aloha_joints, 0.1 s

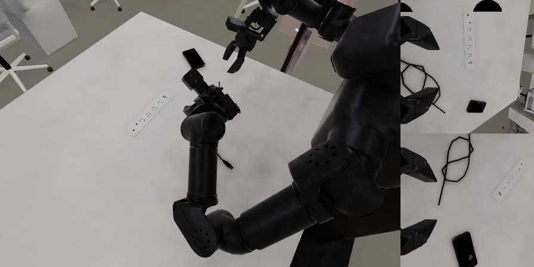R joints -46 -55 29 -115 -70 89 3, 487 -230 121, 33 29 -90, 69 -73 2, 83. L joints -39 43 -37 -126 122 42 77, 466 60 174, 58 -29 -76, -21 -96 21, 83. Camera 154 498 821, 29 -43 -86, -83 -55 0
[-0.684, 0.759, -0.647, -2.204, 2.126, 0.729, 1.339, 0.77, -0.799, -0.951, 0.498, -2.000, -1.225, 1.550, 0.058, 0.77]

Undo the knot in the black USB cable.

[-1.237, 0.889, -1.333, -2.111, 2.680, -0.004, 1.576, 0.71, -1.257, -0.906, 1.041, -1.870, -1.067, 1.533, 0.367, 0.71]
